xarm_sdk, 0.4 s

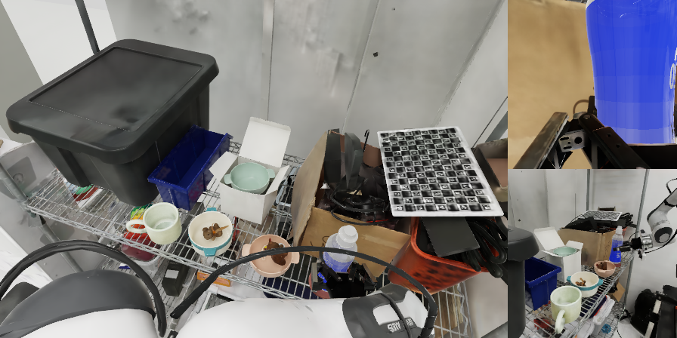R 670 -386 114, 87 38 -31, -40 92 0, 63. Camera 228 -346 800, 66 27 -70, 40 -92 2
arm.set_servo_cartesian([669.5, -386.2, 114.0, -179.4, 71.9, -156.0])
arm.set_gripper_position(606)

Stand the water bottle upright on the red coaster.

arm.set_servo_cartesian([668.9, -383.0, 115.5, -180.0, 71.3, -156.4])
arm.set_gripper_position(222)
